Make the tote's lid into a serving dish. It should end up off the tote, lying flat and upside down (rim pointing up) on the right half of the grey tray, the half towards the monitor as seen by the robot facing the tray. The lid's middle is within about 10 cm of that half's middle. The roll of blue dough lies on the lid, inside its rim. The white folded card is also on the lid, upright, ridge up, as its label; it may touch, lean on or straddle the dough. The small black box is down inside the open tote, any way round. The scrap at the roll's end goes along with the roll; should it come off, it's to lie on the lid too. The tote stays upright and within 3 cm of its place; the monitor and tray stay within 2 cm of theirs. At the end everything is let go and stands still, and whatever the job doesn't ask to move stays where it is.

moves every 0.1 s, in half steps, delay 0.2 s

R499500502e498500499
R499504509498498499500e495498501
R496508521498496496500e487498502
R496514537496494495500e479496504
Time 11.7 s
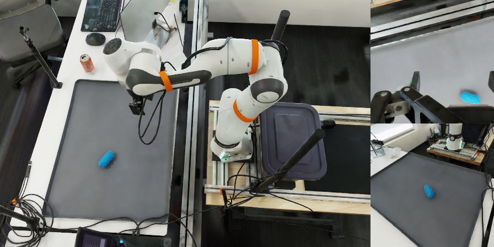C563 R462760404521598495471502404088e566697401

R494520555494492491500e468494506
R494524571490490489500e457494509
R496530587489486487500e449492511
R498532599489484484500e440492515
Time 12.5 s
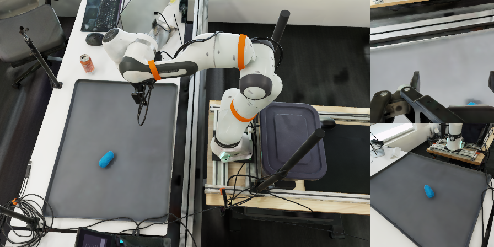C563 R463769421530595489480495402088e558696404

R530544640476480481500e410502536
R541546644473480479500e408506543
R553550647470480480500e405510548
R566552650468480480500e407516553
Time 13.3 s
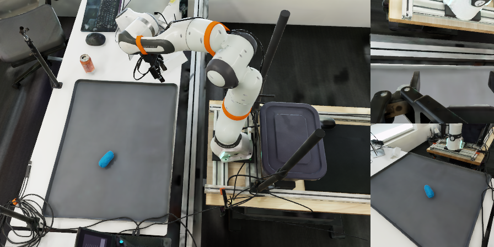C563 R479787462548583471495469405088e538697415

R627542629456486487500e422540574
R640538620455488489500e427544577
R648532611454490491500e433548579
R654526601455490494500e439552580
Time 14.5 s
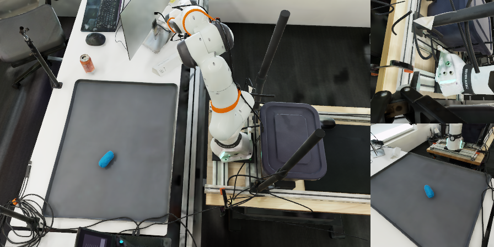C563 R549804500556547432502417444088e518714445

R626468516460506504500e487566567
R615466511464506506500e491564560
R604462507466506505500e494560555
R591462504468508506500e498556550
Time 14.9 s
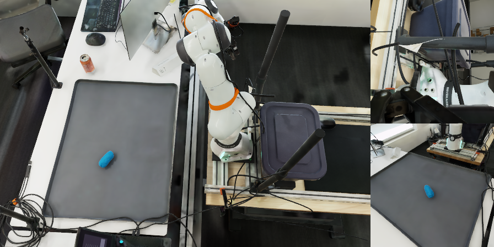C563 R570802501552535422504408461088e517722454

R581460502471508506500e500554547
R571462503474508505500e502550543
R559464503477506503500e501544536
R546468505482504503500e502538532
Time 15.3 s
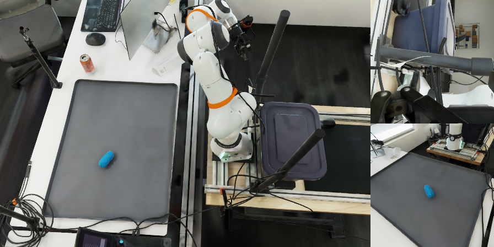C563 R584798500547526416507404474088e518728460

R534472506485504502500e502532524
R521476508487502502500e502524520
R513478510491502499500e501518514
R507480511494502499500
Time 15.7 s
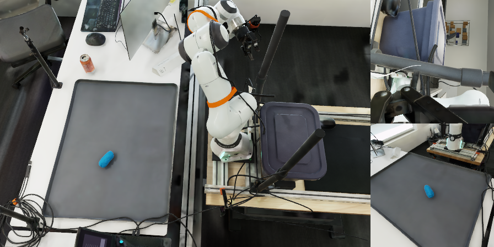C563 R591796499545520413508402482088e518732463

R505482510
R504482509
R504484509
R505486508
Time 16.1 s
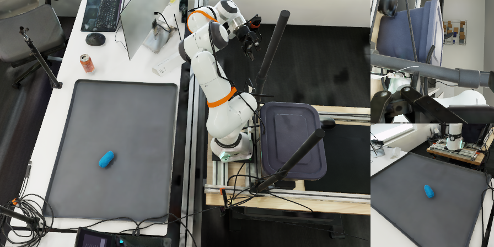C563 R592795499545518412508402483088e518733464

R504492505
R502496504
hold
hold
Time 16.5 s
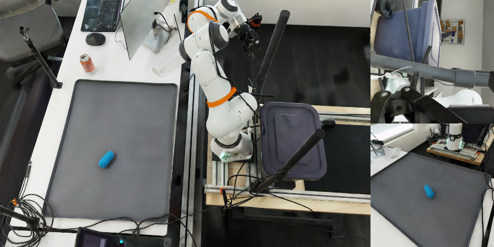C563 R593793500544517412508401485088e518734465

hold
hold
hold
hold
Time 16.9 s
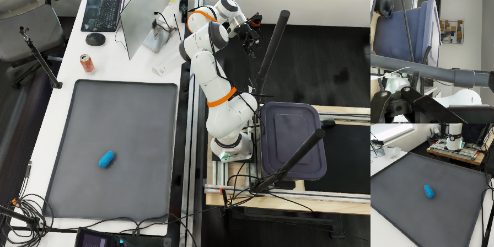C563 R593793500544517412507401485088e519734466

R516508486499506502460
R531516472497512501460
R550526456493522500460
R565536444491528499469
R565542439491530499479
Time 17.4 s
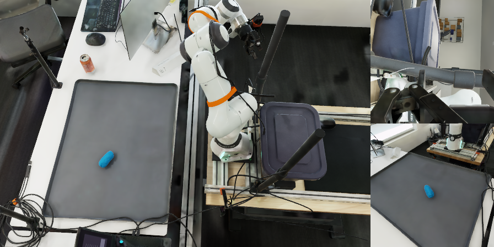C563 R595794499542516411507401486070e520735467

R564548438491532499488
R558550439493532500500
R555550440493532500500
R536540456496526500500
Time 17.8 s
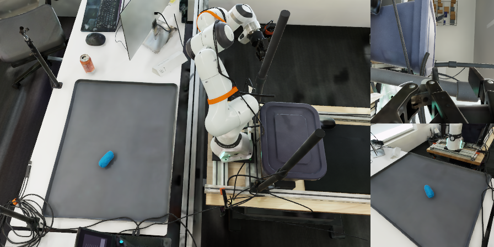C563 R606797491529510405503400491044e526740472

R536540456496524500500
R537540455497526501500
R543544449496528500500
R533536461497524501500
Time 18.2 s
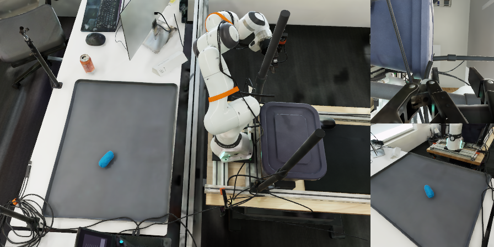C563 R615802482517505401501400495044e533745477

R534538455497522501500
R533540450498522499500
R525536455500520500500
R524538442500518500500
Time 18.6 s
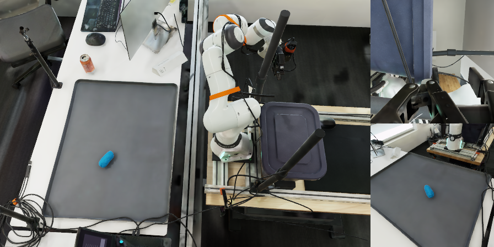C563 R623806474505501400501400499044e540750480

R522538429500516500500
R515534441503512499500
R507534434504506500500
R501532433507504500500
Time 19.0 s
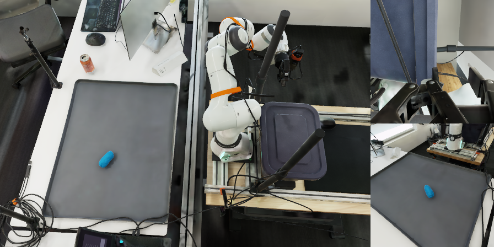C563 R627809466497497400500400503044e545753481

R495530431507502500500
R492522444508502498500
R486520449508500498500
R485518456511500497500
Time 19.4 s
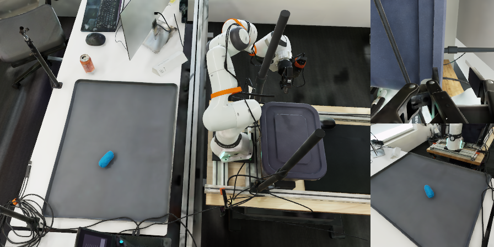C563 R630812458494496400501400504044e546754482

R484516457511498497500
R484516460511500497500
R485514463511500497500
R486516466512500496500
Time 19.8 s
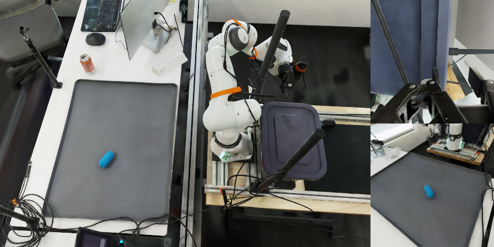C563 R630813453494495400502400505044e545753481

R486516466512500496500
R486514466510500495500
R484514472510500495500
R486514477510500495500
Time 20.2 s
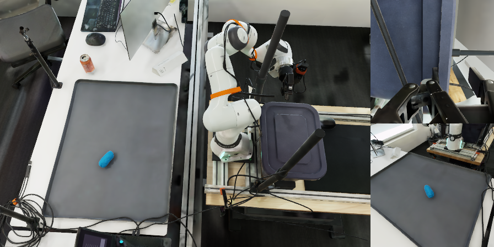C563 R630814450494495400502400505044e544752481

R485512482510500495500
R485512486510500495500
R485512486510500495500
R487512487509500496500
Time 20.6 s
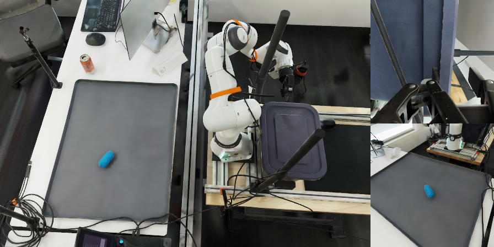C563 R630814448494495400502400505044e544752481

R486510489509500496500
R489508491508500498500
R493504496
R497502498
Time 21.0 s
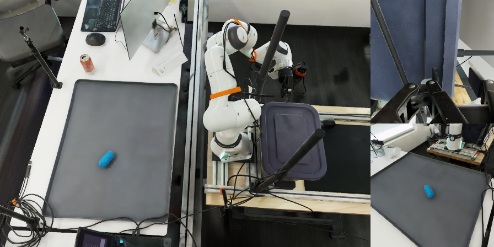C563 R629815447495498400500400502044e543750480

hold
hold
hold
hold
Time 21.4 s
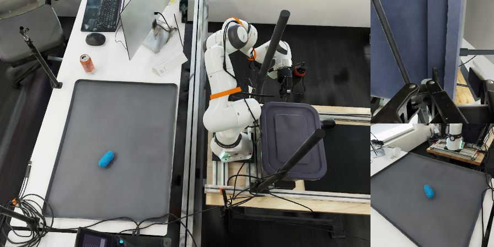C563 R628815446494501400500400499044e543747479

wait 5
R501500487
R499500471
R497496466
R497492466
R496486476
